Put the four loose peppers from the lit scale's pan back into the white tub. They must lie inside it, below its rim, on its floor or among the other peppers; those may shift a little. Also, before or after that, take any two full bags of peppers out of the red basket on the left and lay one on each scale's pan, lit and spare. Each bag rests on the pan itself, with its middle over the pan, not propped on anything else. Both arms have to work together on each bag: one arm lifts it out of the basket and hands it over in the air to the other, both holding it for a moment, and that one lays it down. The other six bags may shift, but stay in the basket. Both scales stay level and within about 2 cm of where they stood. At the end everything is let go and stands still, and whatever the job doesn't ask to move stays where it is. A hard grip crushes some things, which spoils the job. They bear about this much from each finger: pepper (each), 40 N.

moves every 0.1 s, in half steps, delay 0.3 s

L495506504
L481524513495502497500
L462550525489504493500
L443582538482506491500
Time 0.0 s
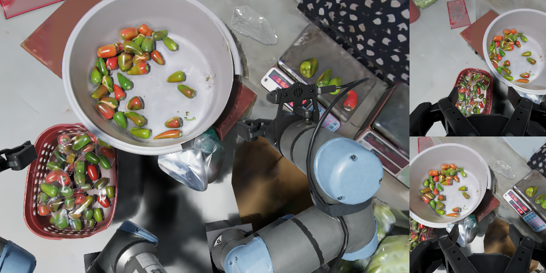C579 R547656289491588547598501518088 L414655268490588546598501518087

L431610546479508488500
L426642551474510485500
L426668551472510484500
L434694549469512483500
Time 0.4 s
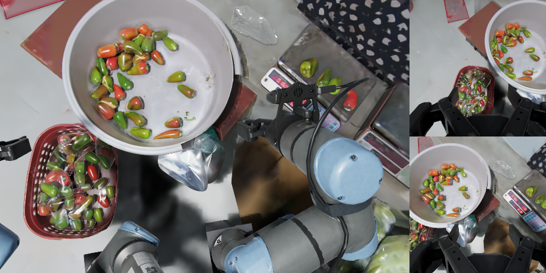C579 R547656289491588547598501518088 L406665273495592540599498516087

L446714541467514481500
L464730531466516480500
L481738519465518482500
L499740503467518481500
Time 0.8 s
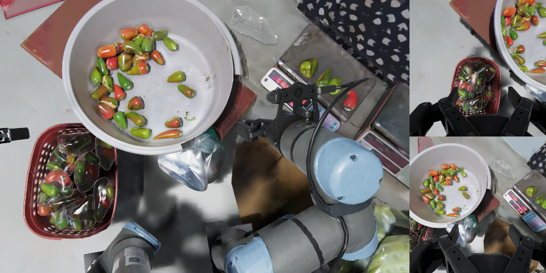C579 R547656289491588547598501518088 L393697282507597522599490510087

L513734489467518481500
L526718477469516483500
L536698469472516484500
L540670462477516487500
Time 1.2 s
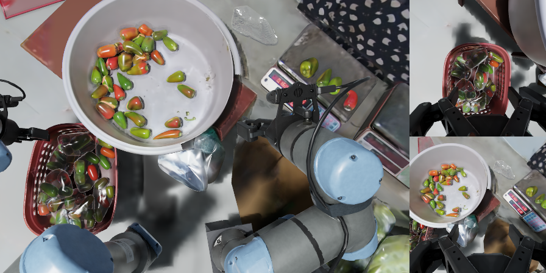C579 R547656289491588547598501518088 L390740285520598499598480503087

L538638462479514488500
L532602469485510492500
L521562481490506495500
L510526491
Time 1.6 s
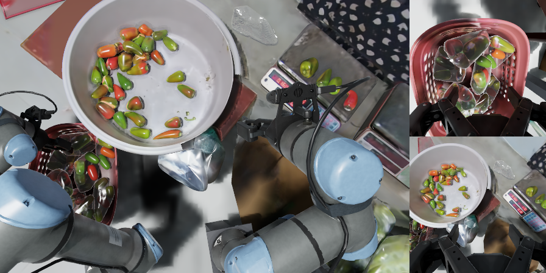C579 R547656289491588547598501518088 L396775279529594480595470497087

L503506497
hold
hold
hold
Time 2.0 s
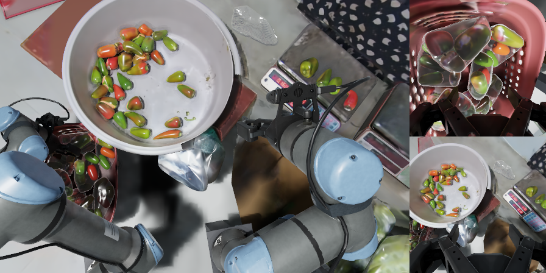C579 R547656289491588547598501518088 L399786276531591473594467496087

L501512497500500500477
L500524494498500501477
L501532489498500501478
L499532490496498501495
L503530491
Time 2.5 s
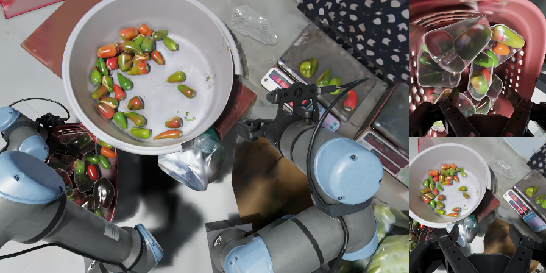C579 R547656289491588547598501518088 L399787275530591473594467496078

L506528492
L508528491
L510528491
L510528491
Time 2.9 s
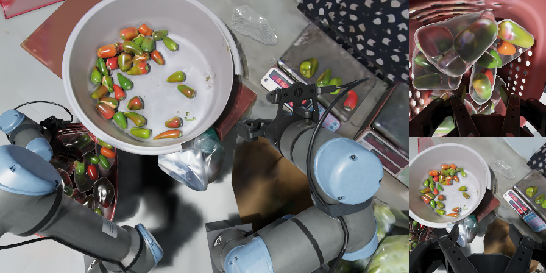C579 R547656289491588547598501518088 L400793274530591472595468497064

L508526491
L508524493
L506520494
L505514496
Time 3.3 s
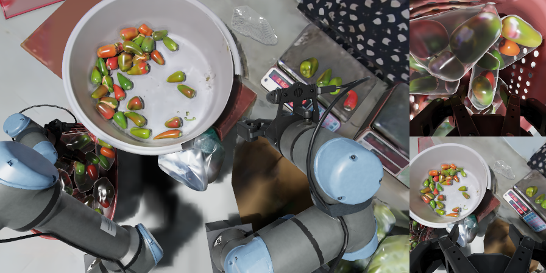C579 R547656289491588547598501518088 L401797272530591472595468497064

L503512497
L503506497500500500460
L502504499500500500460
L500500500500500500460
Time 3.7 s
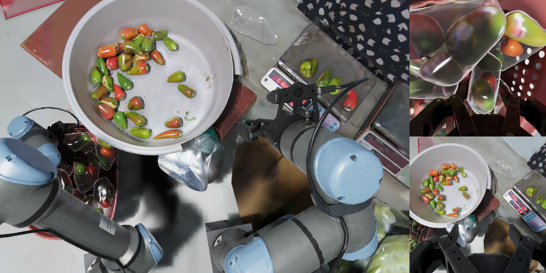C579 R547656289491588547598501518088 L402801271530591472595468497064

L501500502502500499460
L500500500500500500460
L500500500500500500460
L500500500500500500460
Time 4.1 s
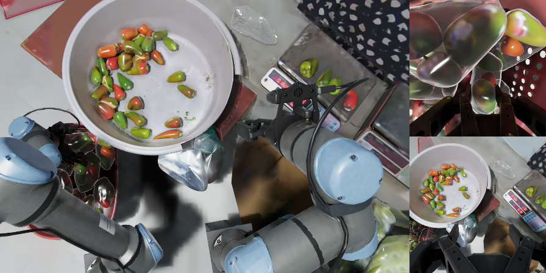C579 R547656289491588547598501518088 L402801271530591472595468497043

hold
hold
hold
hold
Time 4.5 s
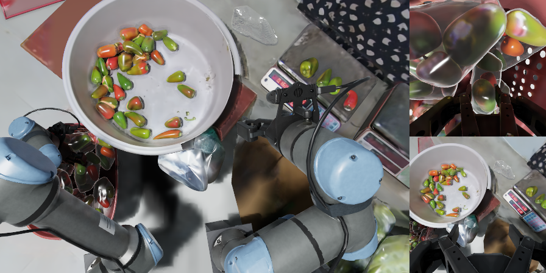C579 R547656289491588547598501518088 L402801271530591472595468497042

L500488500
L500476500
L500468500
L498468501
L500468500
L500468500
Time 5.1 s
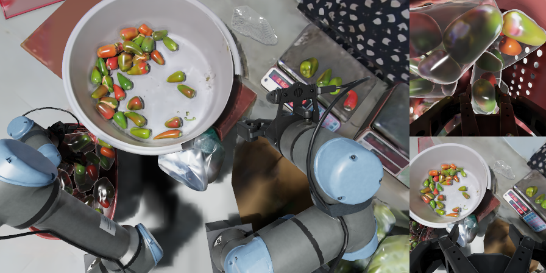C579 R547656289491588547598501518088 L402799271530591472595468497042

L500468500
L498468501
L498468501
L500468500
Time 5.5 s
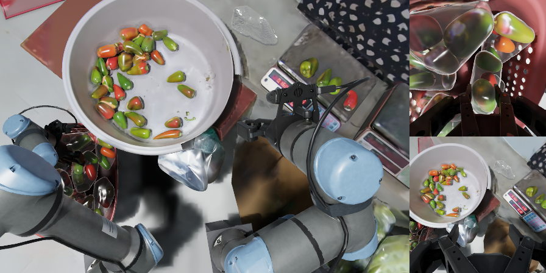C579 R547656289491588547598501518088 L403793271530591472595468497042

L500468500
L500466500
L498468501
L498468501
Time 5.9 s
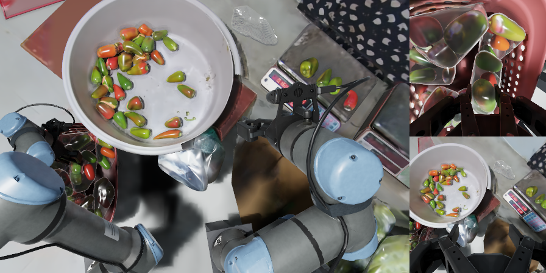C579 R547656289491588547598501518088 L403788271530591472595468497042

L498468501
L498466501
L498478501
L498490501
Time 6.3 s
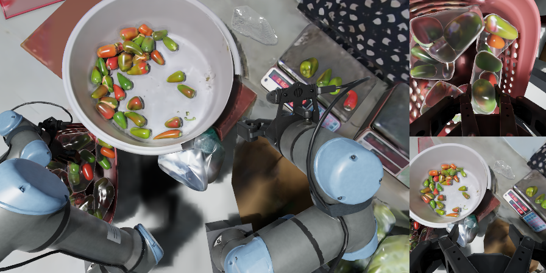C579 R547656289491588547598501518088 L403782271530591472595468497042

hold
hold
L497494503
L494486508499494503490
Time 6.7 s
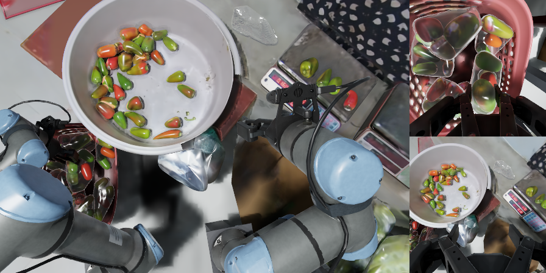C579 R547656289491588547598501518088 L403779271530591472595468497042

L490470516498486507490
L487454525497478511490
L485436532498474513490
L485422537499468515490
L485408539498464520490
L486396540499458521490
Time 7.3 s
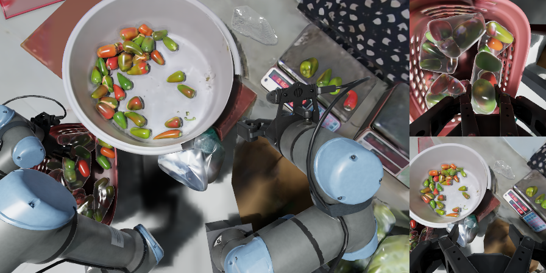C579 R547656289491588547598501518088 L401773274528592474596472506042

L488384540499454521490
L492374539501450521490
L499366536501448521490
L506360530502448520490
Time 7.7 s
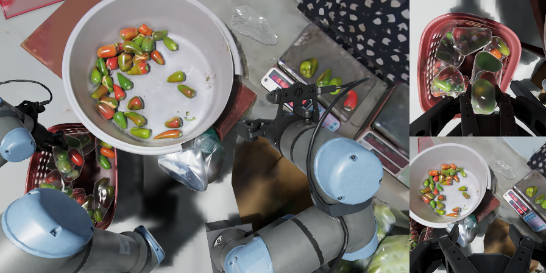C579 R547656289491588547598501518088 L398756281523595479594484530042

L510356524504446520490
L516354518504446520490
L521356512506446517490
L525362505507448515490
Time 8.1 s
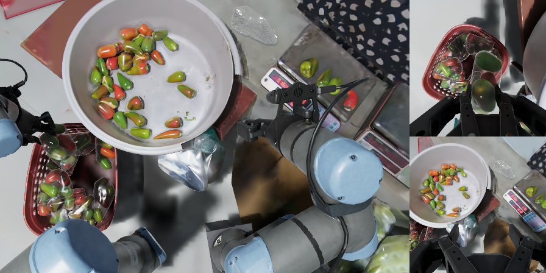C579 R547656289491588547598501518088 L398731287516598486581495559042

L528368497508450512490
L531376492508452512490
L532386488508456510490
L531400486507462508490
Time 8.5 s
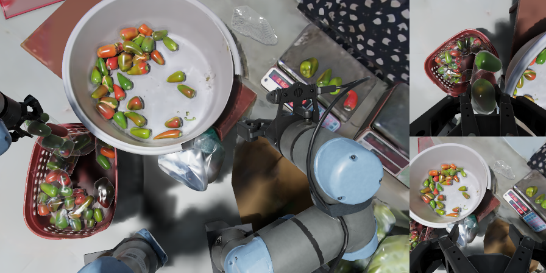C579 R547656289491588547598501518088 L401705289509599494556500583042

L529416484506468506490
L525432487506474504490
L518450490505480503490
L513470494503488501490
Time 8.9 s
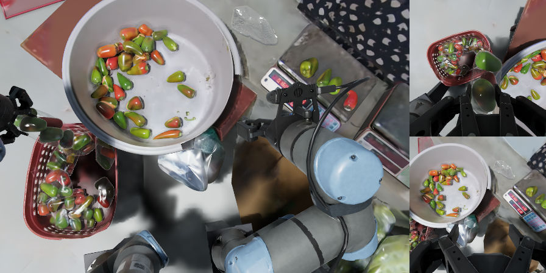C579 R547656289491588547598501518088 L407684286503600500532499595042

L505486496
L502496499
hold
hold
